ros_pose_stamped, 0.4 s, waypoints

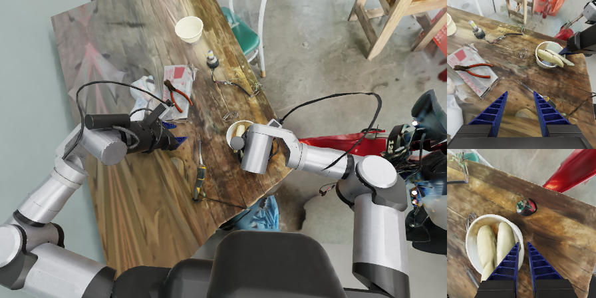R 447 -22 37, 40 -5 -92, -63 -74 -23, 20. L 457 240 162, 45 -46 -77, -71 -70 0, 58. Camera 150 1 862, 33 12 -94, 4 -99 -11
right_pose: {position: {x: 0.4470, y: -0.0220, z: 0.0372}, orientation: {x: -0.912, y: 0.355, z: -0.199, w: 0.050}}
right_gripper: {position: 0.0202}
left_pose: {position: {x: 0.4569, y: 0.2397, z: 0.1617}, orientation: {x: 0.867, y: -0.361, z: 0.316, w: 0.132}}
left_gripper: {position: 0.0584}

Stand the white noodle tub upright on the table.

right_pose: {position: {x: 0.4307, y: -0.0214, z: 0.0698}, orientation: {x: -0.912, y: 0.354, z: -0.199, w: 0.049}}
right_gripper: {position: 0.0206}
left_pose: {position: {x: 0.4568, y: 0.2396, z: 0.1616}, orientation: {x: 0.867, y: -0.361, z: 0.316, w: 0.131}}
left_gripper: {position: 0.0699}
